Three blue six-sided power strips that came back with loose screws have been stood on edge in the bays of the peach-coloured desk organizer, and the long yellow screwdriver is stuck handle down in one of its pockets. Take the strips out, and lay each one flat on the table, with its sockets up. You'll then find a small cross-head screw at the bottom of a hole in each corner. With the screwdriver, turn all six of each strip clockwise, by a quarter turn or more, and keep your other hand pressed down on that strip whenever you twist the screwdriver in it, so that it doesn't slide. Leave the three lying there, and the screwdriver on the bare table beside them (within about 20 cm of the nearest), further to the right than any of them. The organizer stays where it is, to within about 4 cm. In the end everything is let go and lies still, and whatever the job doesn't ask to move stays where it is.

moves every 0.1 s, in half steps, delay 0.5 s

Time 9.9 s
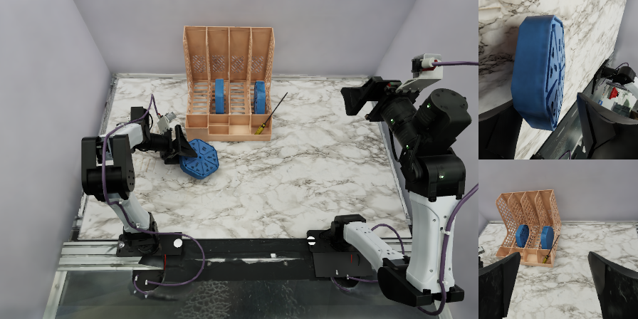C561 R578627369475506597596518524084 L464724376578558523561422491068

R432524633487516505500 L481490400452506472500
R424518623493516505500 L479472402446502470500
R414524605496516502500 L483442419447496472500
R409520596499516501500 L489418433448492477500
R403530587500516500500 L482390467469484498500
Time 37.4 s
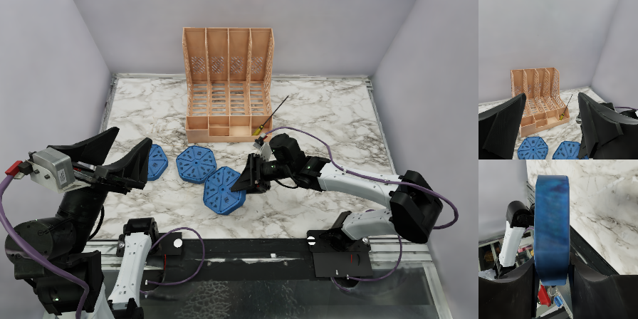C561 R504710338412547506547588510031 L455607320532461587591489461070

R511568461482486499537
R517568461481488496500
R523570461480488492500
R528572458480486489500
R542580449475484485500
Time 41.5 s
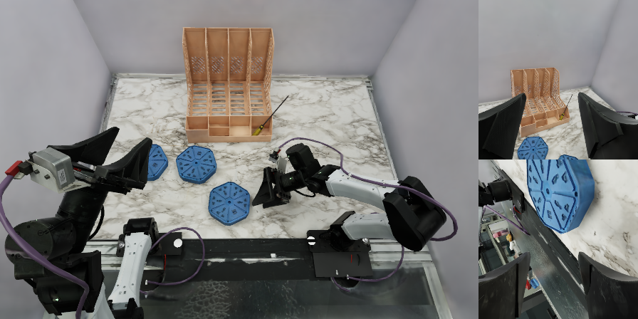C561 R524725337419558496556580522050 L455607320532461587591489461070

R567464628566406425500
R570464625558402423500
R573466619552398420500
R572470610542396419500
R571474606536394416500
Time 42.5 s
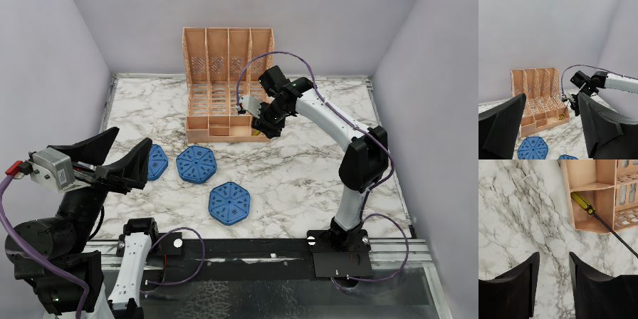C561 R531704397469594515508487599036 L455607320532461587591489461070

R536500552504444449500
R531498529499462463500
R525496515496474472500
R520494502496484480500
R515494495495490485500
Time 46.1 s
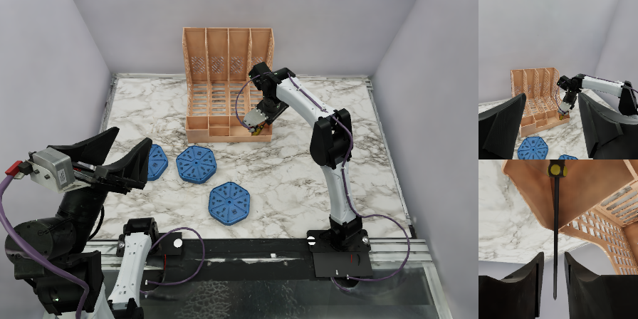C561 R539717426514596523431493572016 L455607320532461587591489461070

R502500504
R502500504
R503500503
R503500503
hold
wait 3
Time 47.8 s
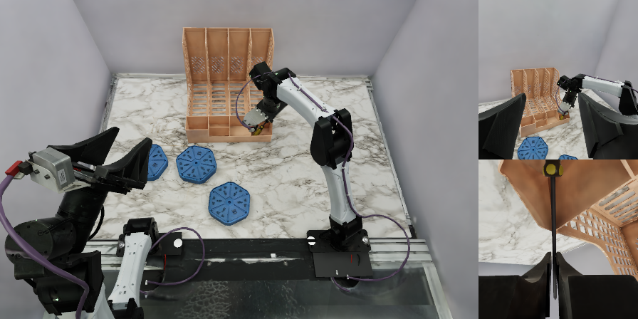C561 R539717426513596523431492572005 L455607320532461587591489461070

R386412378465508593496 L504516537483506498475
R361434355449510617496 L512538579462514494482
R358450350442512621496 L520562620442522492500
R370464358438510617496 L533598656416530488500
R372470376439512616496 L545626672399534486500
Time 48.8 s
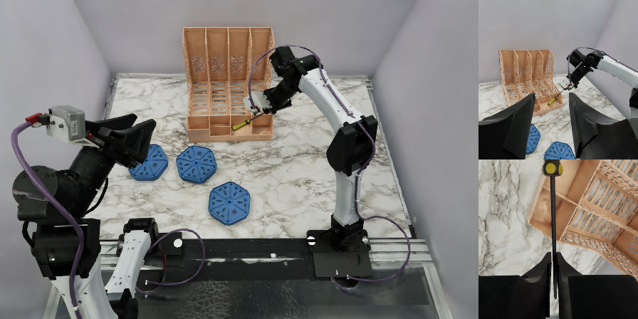C561 R529701410458591503454476585005 L457615337540484590587475457045

R429460412463498572496 L584646512392526490500
R446462423472494553496 L572622490405520491500
R456468430479490540496 L564598478415516492500
R464456453490488529496 L549564474436512493500
R465446467497486524496 L539538473452510493500
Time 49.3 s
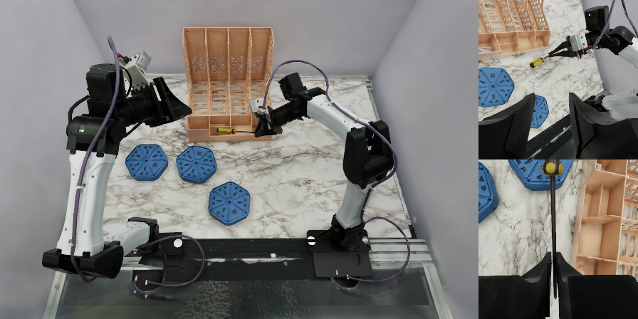C561 R517710393417554487479491597005 L470649368558546567576441475045

R468442476501484520496 L523508475473506494500
R469446474502484515496 L515490478486504495500
R472452471501484514496 L511482480493504493500
R473454473502486513496 L511482483495504493500
R476456475500486511496 L509484484495504493500
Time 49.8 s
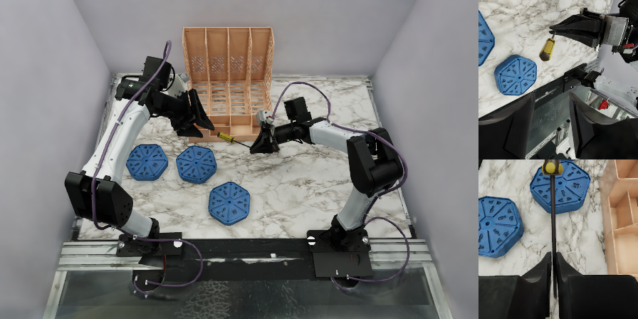C561 R514716383407534486486505599005 L482676372563573525575434505045

R485466486503490508496 L509486484495504493500
R491478498502496504496 L508486486496504496500
R497492503 L507490490
L503494494
hold
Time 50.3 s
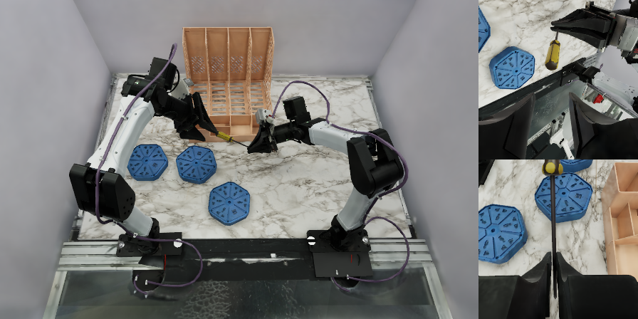C561 R511712380406529481482504598005 L483678371564574519574434509045

hold
L499504501
L497504503
L497502503
L497504503
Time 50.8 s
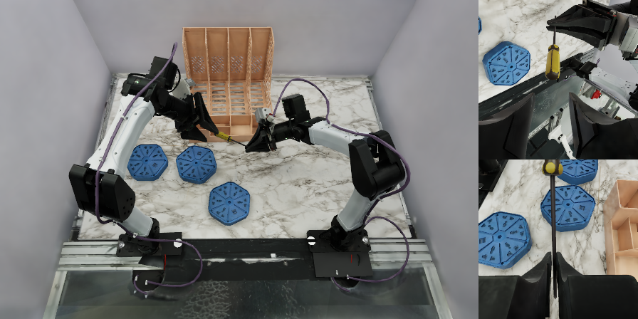C561 R510709379406526480479502598005 L485676369566573517573432509045

L499502501
hold
L499502501
L499502501
L510512504
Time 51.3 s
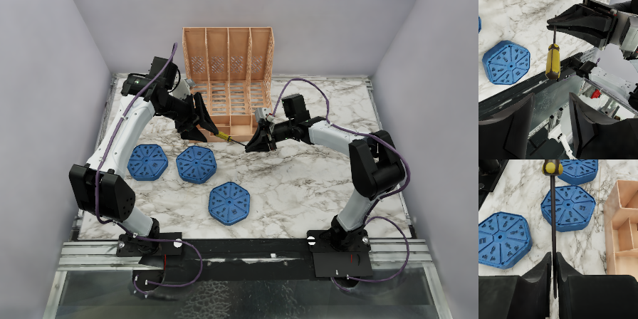C561 R510709379406526479479503598005 L485676369566573516573432509045

L521524506
L543544510
L559564513
L567574521
L568576530506494503500
L558564535507492501500
L548552534510492501500
L535536533511492500500
L528530529510494501500
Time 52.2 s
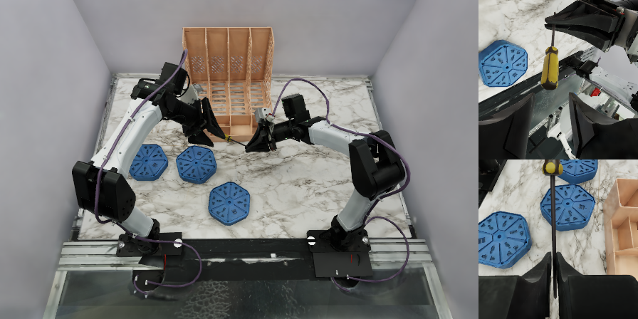C561 R510709380406527480480503598005 L492683367567574512573432509045

L518522522507496501500
L512518517507496501500
L506514511506496503500
L503512508506498503500
L502510507506498503500
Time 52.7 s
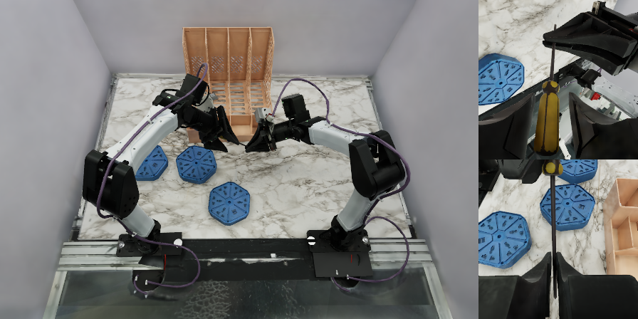C561 R510709380406527480480503598005 L500691370566573513573432510045

L502510507506498503500
L500510506506498503460
L500506503503498503460
L500504500501500501468
R499494499 L501500499501500501484
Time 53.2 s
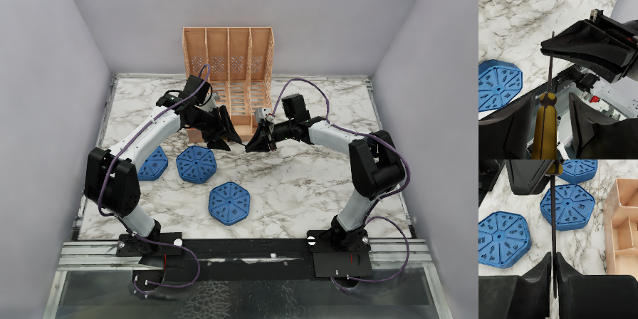C561 R510709380406527480480503598005 L502693372567573515572432510045

R497494497 L501500499501502501484
R497494497 L501500499501500501484
R499494499
R499494499
R499494499
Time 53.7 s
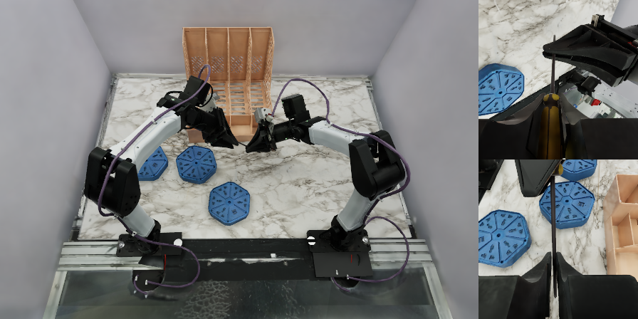C561 R510710380406528481481504598005 L502694373566573517573432510017

R499494499
R499494499
R499494499
R499494499
R499494499
R499494499
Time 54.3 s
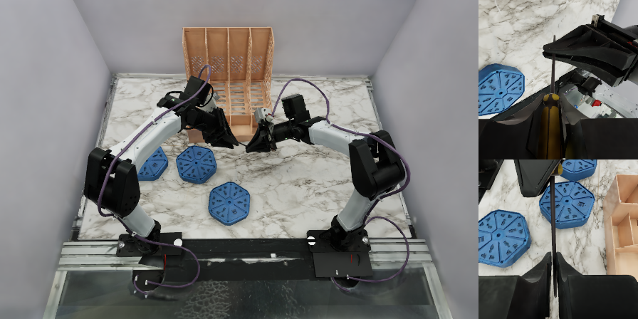C561 R510710380406528481481504598005 L502694372565574518573433510017

R499494499
R499494499
R499494499
R499496499
R499496499500498503518
R499496499500498503518
R497496500500498503516
R503512506498506493500 L497496506
R506522508497508489500 L496494507
R507524510497510489500 L496494507
R506524508497510489500 L497494506
R524526492492504488500 L499494504
R540528474490496488500 L499494504
R555514485493498490500 L499494504
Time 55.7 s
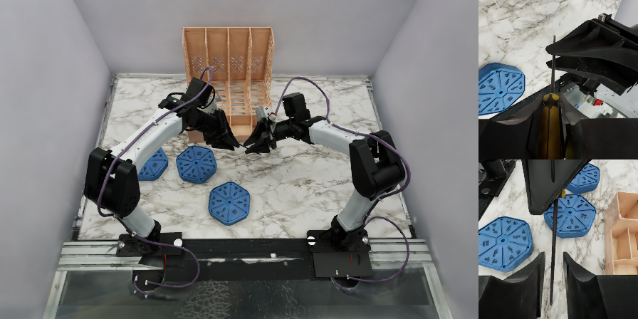C561 R509706379405522476476500597022 L502695371565574517574433509017

R561494505498500496500 L500494503
R555480523503504500500 L500494503
R542474525504504504500 L500494503
R523484508 L478504504489488509490
R513492495 L455514502478474518490
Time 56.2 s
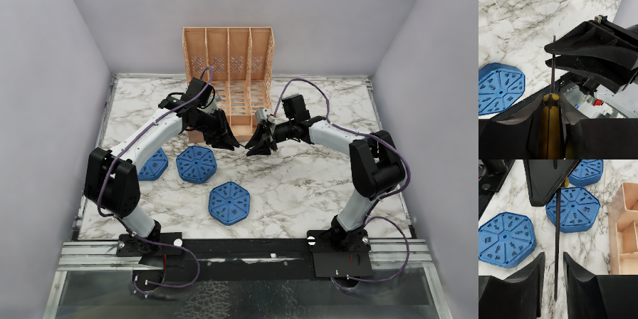C561 R511709377406526476476504597022 L502695371565574517574433509017

R507494493497498506500 L420516516467454527490
R505494494497498506500 L392520528463440534490
R505494494497498506500 L370510540460428537490
R505494494497498506500 L355506545462422538490
R477462539495524514478 L346504534459418538490
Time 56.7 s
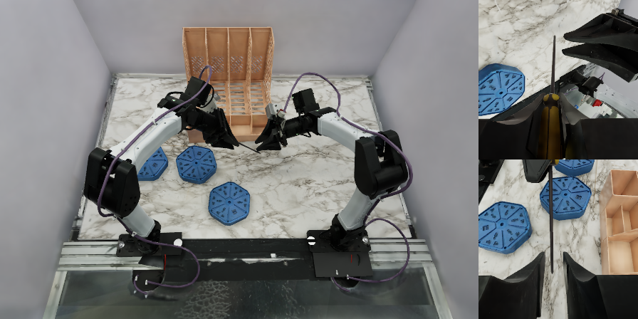C561 R519707382406529480480503598022 L501694372564574518574433511017

R451432583492550523478 L339506520456418539490
R425444575476570526487 L336504501455418537490
R409462557460580528500 L335502489453418536490
R385502527439588531500 L338498475456420533490
R370524508426592533500 L343494469459424530490
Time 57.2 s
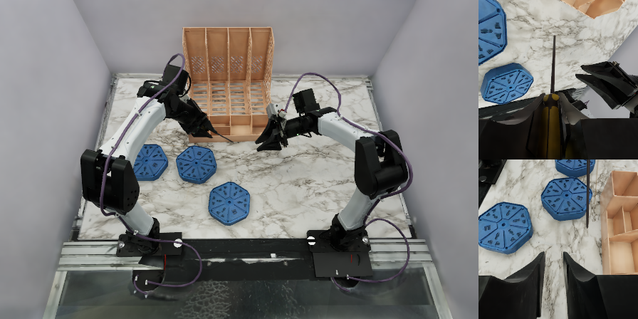C561 R519706382406528480480503598018 L481692383544586527570448549017

R367528511425598534500 L363494469467434524490
R372532521426600533500 L379494472471444520490
R384542526428600528500 L414512481474460514490
R391548524429600524500 L439528490472472510490
R392548523434600521500 L467546491470486505490
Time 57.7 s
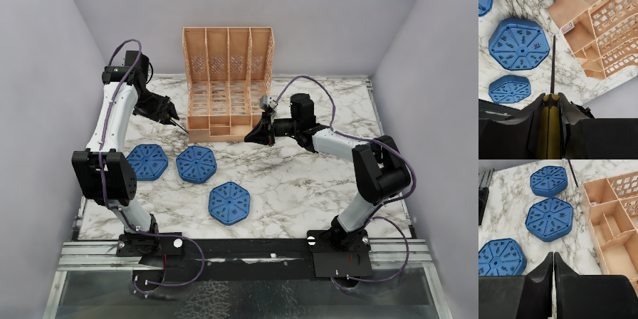C561 R505706384402519508513525596000 L446688390513596525537472588017

R388538521440600521500 L483550492470492503490
R385530516447594519500 L488536486478496504490
R387536507450588516500 L492520482483496503490
R385526503458574516500 L493508478487496505490
R384514499467562518500 L493506478489496506490
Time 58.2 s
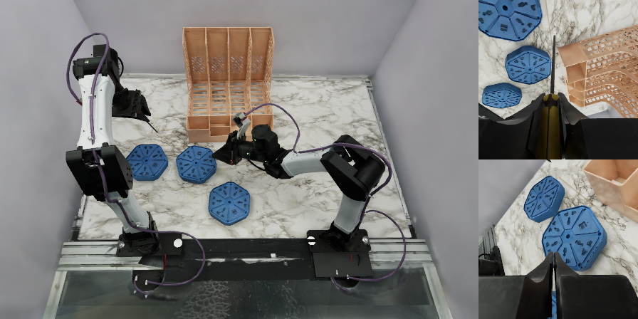C561 R483718376410524537544560566000 L430687391502598519515481597017

R398512507478548518500 L493506475487498505490
R410514512488538516500 L493506475487498505490
R437542524492530509500 L495506479489498503490
R456566530496524502500 L495504485492498503490
R474572528499520499500 L497502492
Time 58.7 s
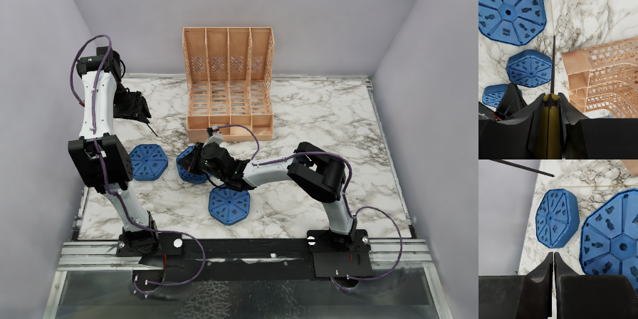C561 R456721369427532560555579525000 L429692392503599513514487598017

R484566526500518497500 L498502496
R492542523503516500500
R495518520504516504500
R499504518504516504500
R498500517506516505500
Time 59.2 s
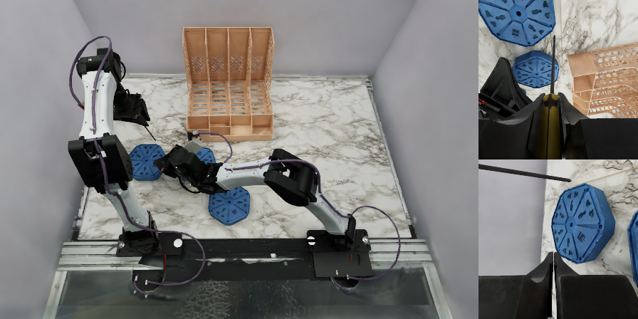C561 R438726369432533566552585511000 L428692390500600509513492599017

R499502518506516505500
R502506518504516504500
R502506515504514504500
R502502510504510504500
R500494506504506504500
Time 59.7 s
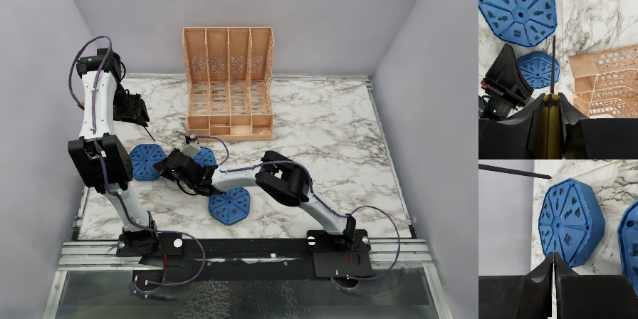C561 R437730369433535566553584510000 L428692389500600508513492599017

R497488500
R497490497
R497496494
R497498494
hold
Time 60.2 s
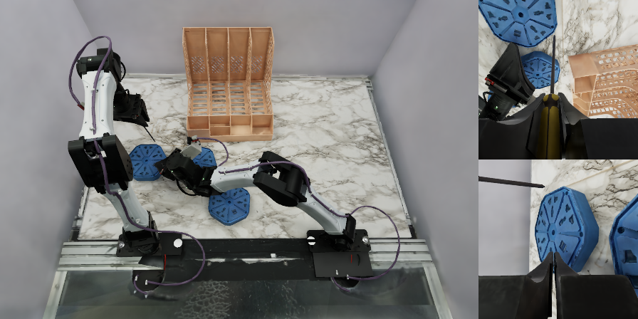C561 R437732372437534570554584508000 L428692389500600508513492599017

hold
hold
R511488502501502501500 L511496497503502500490
R526476507502504504500 L520492494507506498490
R557468518500516506500 L541488491507512498490
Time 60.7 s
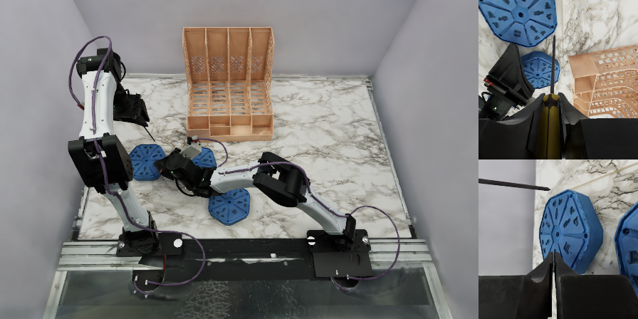C561 R437731372438531572552585509000 L428692389500600508513492599017

R590464526500528506500 L558482491510518498490
R596466520502534504500 L575480498510524501490
R585470511503534506500 L578486501508526500490
R561482505502526504500 L564496505504522498490
R548500498500518500500 L547500508503516500490
R531500493500510500500 L527500509503510500490
R522492493500506500500 L516500509503506500490
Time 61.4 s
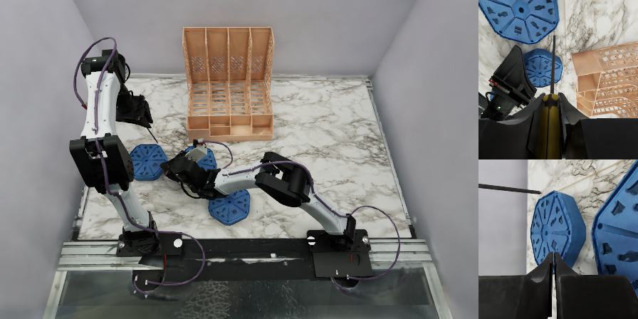C561 R444733371442533574555584505000 L432693389500600507517493598017

R517484499 L510496510504504498490
R517482502 L509492508506502500490
R517482502 L509492508506502500490
R516482501 L507494507506502500490
R513482501 L505494507
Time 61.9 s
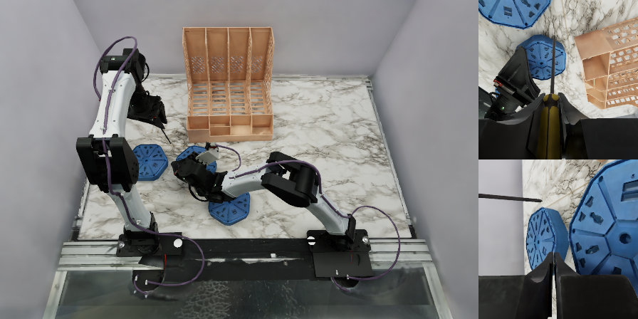C561 R452733372451532581555584500000 L442693389501600507528493596017

R509486502 L502496504
R506496503 L500496503
R504506501
R501510501
R501508501
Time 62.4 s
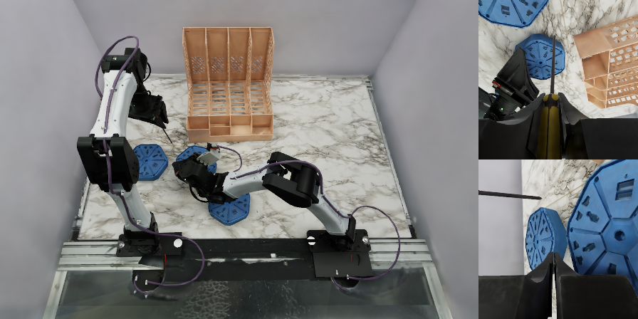C561 R453732372452532581554584499000 L443693389501600507529492595017

R501508501
R501508501
R501508501
R500508500
R500508500
R500508500
R484506499500494500500 L494498500
R469504498500490500500 L490498502499498501490
R440500497500480500500 L472498501499492501490
R412498495500472500500 L456502500496486502490
R401508493500466497500 L436510498493480502490
R406526490498464493500 L423514497492476500490
R439548490498472490500 L426518497490476499490
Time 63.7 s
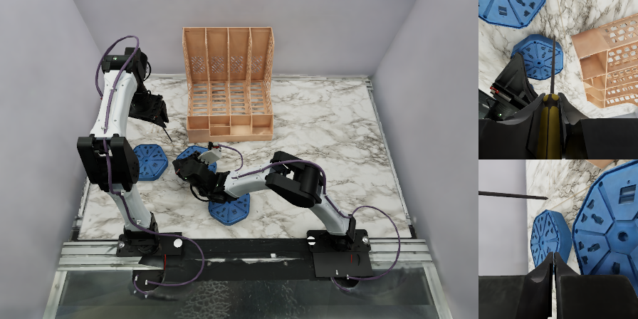C561 R454730372452531582553585499000 L443693390501600509529491595017

R464562491498480490500 L436524498489480500490
R486564495498488490500 L459528500487488499490
R490552499500492494500 L477532501484494499490
R490540502503494497500 L489532500486498498490
R489534503503494500500 L491528498487498499490
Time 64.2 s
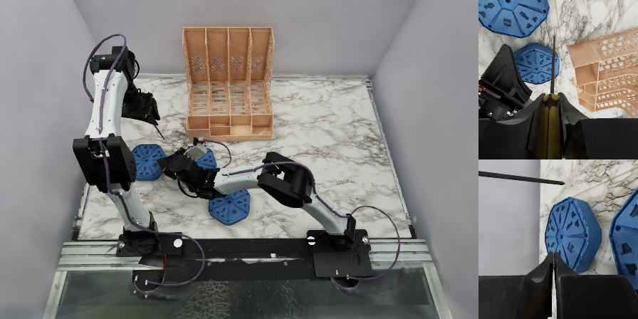C561 R439727371441529575549587506000 L435692391500599510520490597017

R489526503503494500500 L493522493490498499490
R490520505 L491518492490498499490
R492520503 L491518492490498499490
R493520502 L491518492490498499490
R492520503 L491518492490498499490
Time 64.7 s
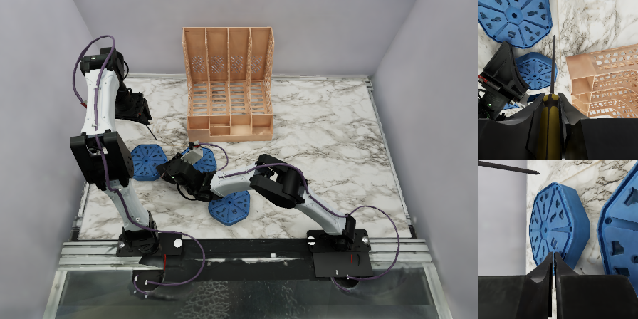C561 R438736370439533572553584507000 L429694392500600508514492599017

R493520502 L493518493492498500490
R494518503 L495514493492500500490
R497518503 L498508493
R500518500500498494500 L501504493
R503518500498498493500 L500502494
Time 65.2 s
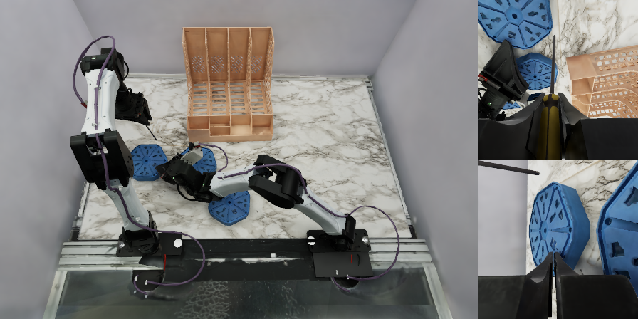C561 R437737370438531572552585507000 L429695392500600507514493599017

R506518497498500493500
R507518498498500493500
R507518498497500494500
R507518498497500494500
R506518497497500494500
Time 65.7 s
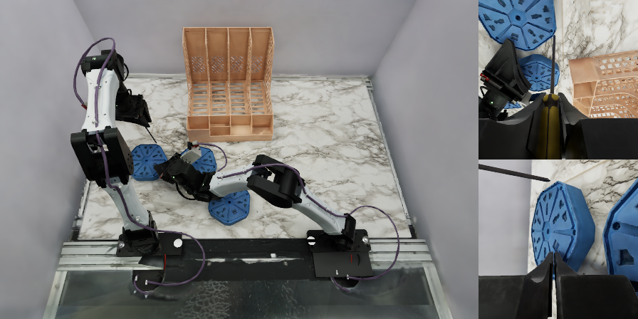C561 R436737371436529571550586510000 L428697392501600504513496599017

R507518498497500494500
R507518498497500494500 L497500497501506501490
R506518497 L493500496501510501490
R506516497 L494500497501508501490
R507516498 L496500499501502501490
R506516497 L499510501497500500490
R506516497 L499522504493500499490
R504514498 L499526504491500498490
R504512498 L500530506491500498490
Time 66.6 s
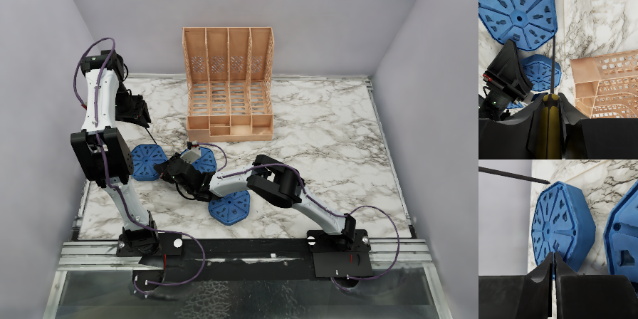C561 R436737371436529571550586510000 L428697391501600503515497599017

R504512498 L500520503
R504512498 L501510501
R504512498 L501506501
R504512498 L501506501
R504512498 L501506501
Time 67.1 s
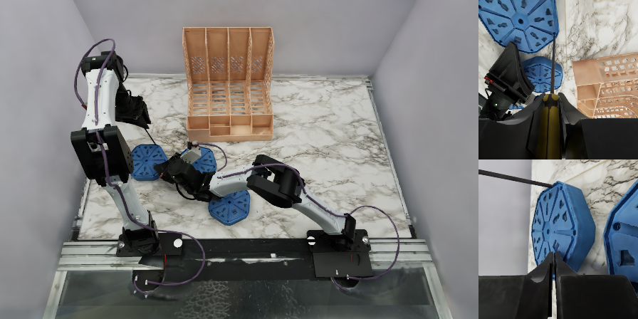C561 R436737371436529571550586509000 L427699392501600501516499599017

R504512498 L501504501
R504512498 L501504501
R504512498
R504512498
R504512498
R504512498
R504512498
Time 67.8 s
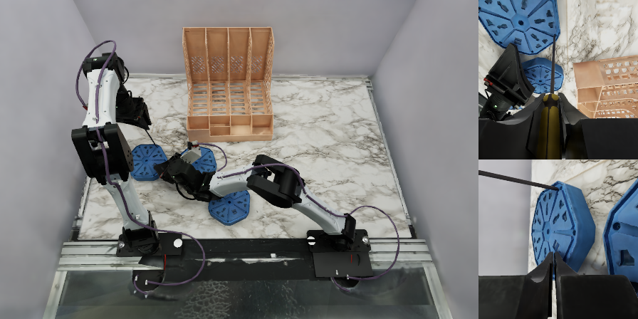C561 R436737371436529571550586509000 L427701392502600499516500599017

R504512498
R504512498
R504512498
R504512498 L504504498497502500490
R504512498 L511508497
R504512498 L500508497497500500490
R504512498 L487506496497496500490
R504512498 L490504496501546501490
R504512498 L500504494506598503490
R504512498 L500504494509644505490
R504512498 L500504492510668507490
R504512498 L493504490510682507490
R504512498 L485504489510688507490
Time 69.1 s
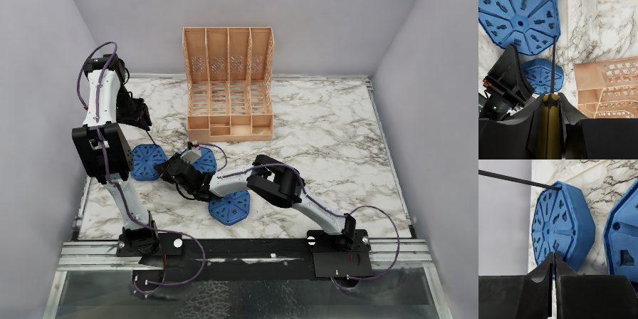C561 R436737371436529571550586509000 L427702392502600499518501598017

R504512498 L481504494507692507490
R504512498 L477504498506692508490
R504512498 L482504505506694508490
R504512498 L483504509505694510490
R504512498 L490504507505694510490
